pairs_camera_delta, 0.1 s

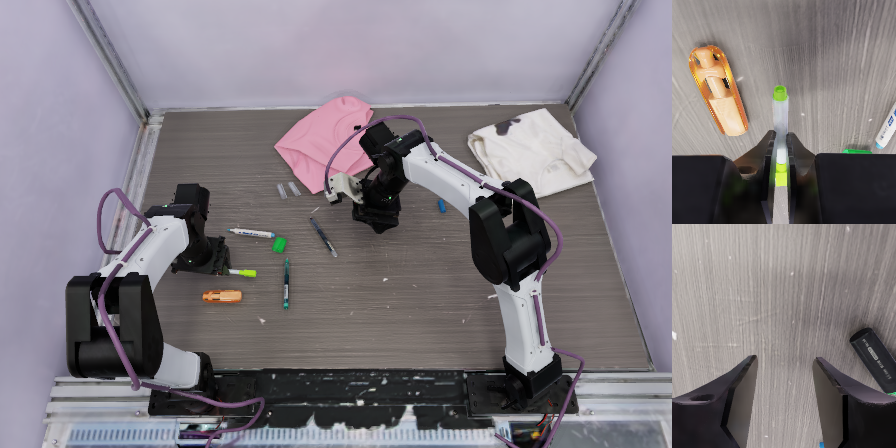R 88 -8 1035, -36 51 78, -8 -85 52, 44. L -240 97 1001, -7 39 92, 11 -91 40, 8. Camera 966, -3 -49 -87

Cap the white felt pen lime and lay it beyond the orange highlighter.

R: position x=+28 y=-39 z=+35 rotation rx=+7.7 ry=+2.1 rz=-26.9 grip=+1 | L: position x=-22 y=-3 z=+19 rotation rx=-4.7 ry=-2.0 rz=-5.5 grip=-8
